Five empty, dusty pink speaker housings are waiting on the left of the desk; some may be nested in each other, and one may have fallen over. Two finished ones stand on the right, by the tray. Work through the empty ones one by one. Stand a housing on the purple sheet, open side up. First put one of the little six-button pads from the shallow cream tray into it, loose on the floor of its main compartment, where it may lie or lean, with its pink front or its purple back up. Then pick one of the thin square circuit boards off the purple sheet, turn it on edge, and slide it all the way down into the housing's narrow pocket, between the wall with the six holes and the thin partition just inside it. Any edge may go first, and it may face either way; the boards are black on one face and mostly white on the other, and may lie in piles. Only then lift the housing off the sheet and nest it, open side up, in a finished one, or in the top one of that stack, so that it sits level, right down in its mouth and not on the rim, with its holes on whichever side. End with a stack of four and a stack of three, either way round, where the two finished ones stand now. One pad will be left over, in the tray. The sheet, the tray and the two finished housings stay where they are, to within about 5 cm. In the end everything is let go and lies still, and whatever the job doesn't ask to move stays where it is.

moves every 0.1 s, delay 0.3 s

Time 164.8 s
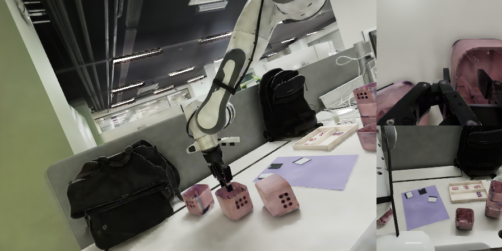C504 R509583421502600495535495407030e594455372

R493508503
R494506503
R494504504
R496501503
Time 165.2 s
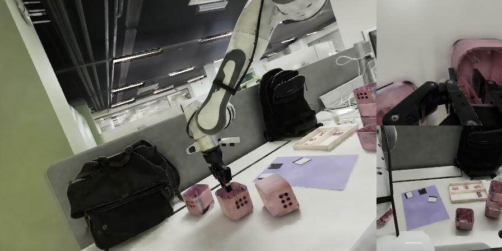C504 R509584421502600495536495407022e594455372

R498499502
R500499501
R501498500500501499478
R502499499500500499478
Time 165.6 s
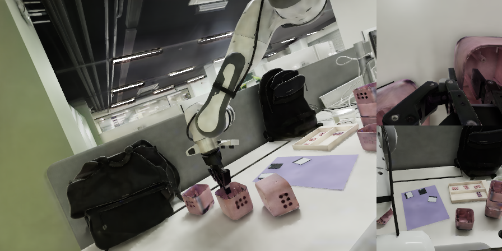C504 R507586422501600495537495407022e593457373

R502499499500500499478
R502499499500500499492
R502499498
R502499499
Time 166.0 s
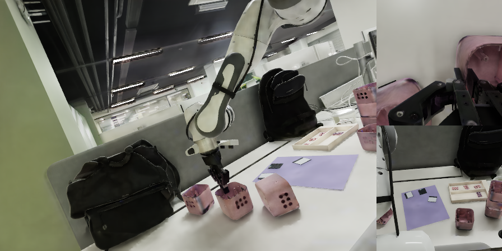C504 R506585423501600496537496407006e593458373

R502499499
R502499499
R502499499
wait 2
R501491499
R501484499
R501466499
R499448500
R499429499
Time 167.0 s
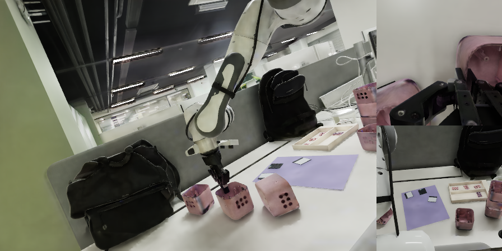C504 R507585422502600495537495407004e593457373

R499417497
R500412495498502503496
R502412494498502503496
R510418494498506503496
